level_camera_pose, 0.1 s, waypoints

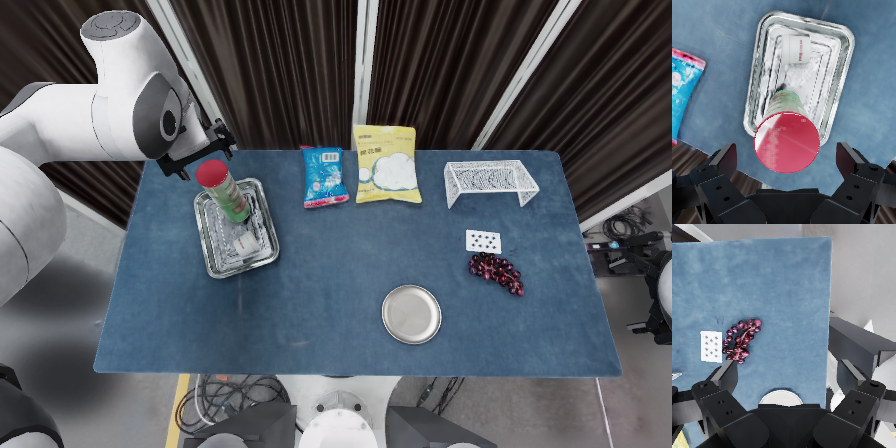R 430 545 100, 0 100 -2, -2 -2 -100, 85. L -280 621 386, -1 100 1, -86 0 -51, 85. Camera 857, -2 93 38, 100 2 0
R607636275500600498498498400085 L430655346499600501414500449085

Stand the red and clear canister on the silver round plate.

R608636275500600498497498400085 L430656347499600500414499449085
